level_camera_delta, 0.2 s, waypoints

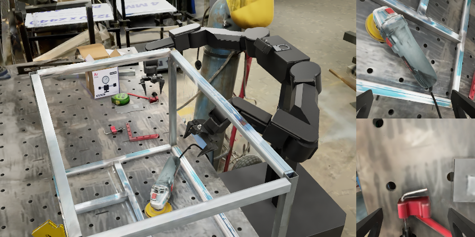R -130 1114 1869, 6 96 -29, -98 0 -19, 74. L 56 958 1223, -62 78 -6, -56 -39 73, 89. Camera 1175, 0 56 83, 100 0 0

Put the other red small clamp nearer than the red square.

R498501509503500501501 L500500500500500500501
